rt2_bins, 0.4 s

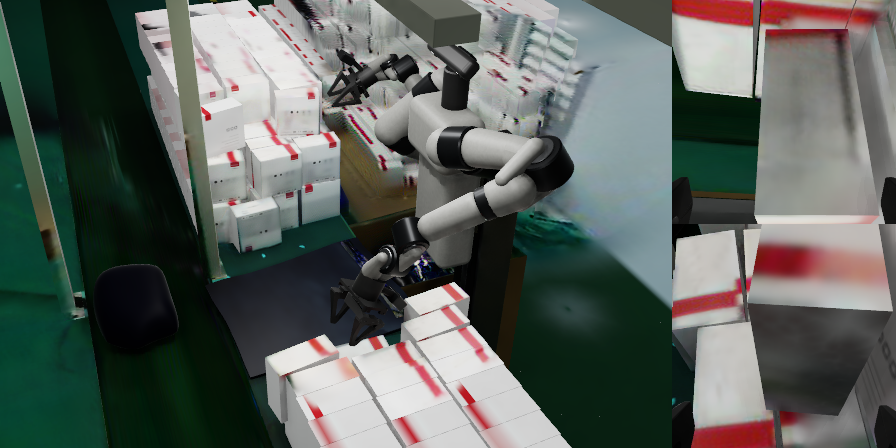R 90 -528 372, 87 -8 -50, -10 -100 -1, 72. L 367 317 272, 49 8 -87, -17 99 -1, 75. Camera 785 1440 1354, -28 -78 -56, -94 33 0

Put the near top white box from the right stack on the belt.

0 124 118 137 128 127 126 47 123 135 142 127 132 129 39
